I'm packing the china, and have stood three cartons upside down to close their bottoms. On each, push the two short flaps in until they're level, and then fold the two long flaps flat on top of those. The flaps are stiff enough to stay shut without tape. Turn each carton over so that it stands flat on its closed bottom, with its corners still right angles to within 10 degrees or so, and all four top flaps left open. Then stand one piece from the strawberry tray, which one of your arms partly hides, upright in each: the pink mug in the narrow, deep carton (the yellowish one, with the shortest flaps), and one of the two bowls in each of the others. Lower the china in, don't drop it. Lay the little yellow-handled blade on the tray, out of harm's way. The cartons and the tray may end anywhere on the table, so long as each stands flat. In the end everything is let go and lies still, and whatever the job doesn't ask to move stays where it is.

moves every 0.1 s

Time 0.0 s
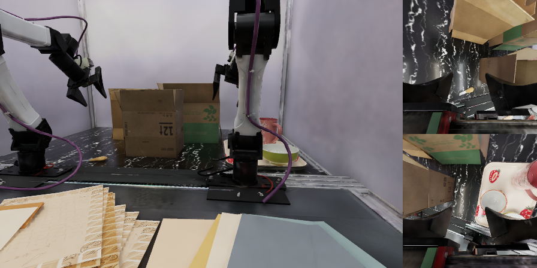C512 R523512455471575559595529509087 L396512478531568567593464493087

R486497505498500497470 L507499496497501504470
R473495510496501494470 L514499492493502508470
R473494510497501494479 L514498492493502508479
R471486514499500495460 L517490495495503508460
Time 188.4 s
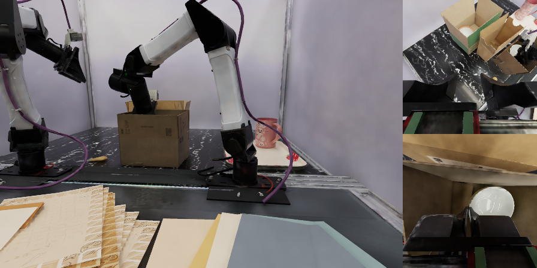C512 R455543443504583556600496499005 L387493474564548560568500427060

R499517502
R499515502498499501496
R499514501
R499513500
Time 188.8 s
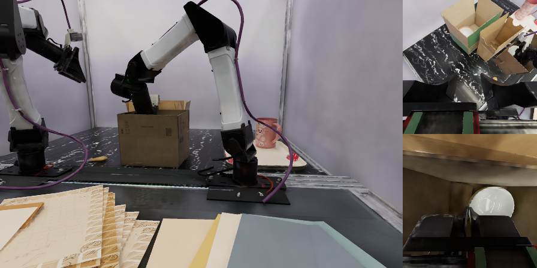C512 R456547443503582556600497499005 L387493474564548560568500427060

R500513500497499499496
R502514499497499499496
R503515499497499498496
R504517498496499497496
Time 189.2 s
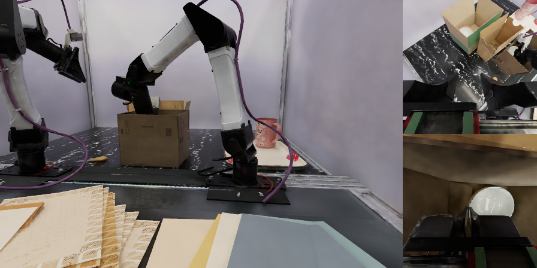C512 R456549443503582556600497499005 L387493474564548560568500427060

R503513499496499498496
R501511499497499498496
R501511499497498498516
R501511499497498498516
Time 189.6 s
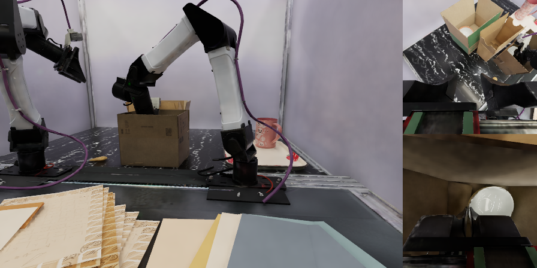C512 R456549443503582556600497499012 L387493474564548560568500427060

R501510499497498498514
R501510498496499498500
R502510498496499498500
R501510497496500498500
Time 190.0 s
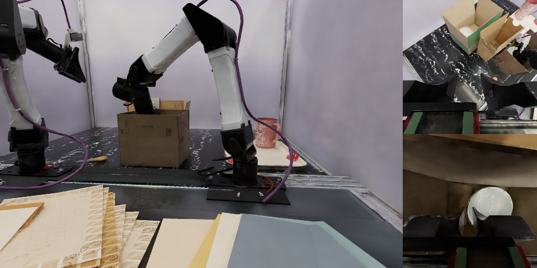C512 R457550444503583556600496499020 L387493474564548560568500427060

R501509497497500498500
R500506497
R500502498
hold
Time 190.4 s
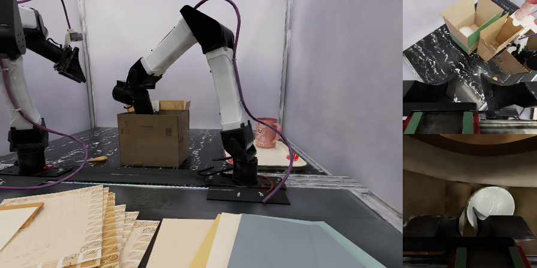C512 R457551443505584555600495500020 L387493474564548560568500427060

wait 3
R503492497498500499500
R506484495498500497500
R507471494497500496500
R506460494498500496500
R503445496
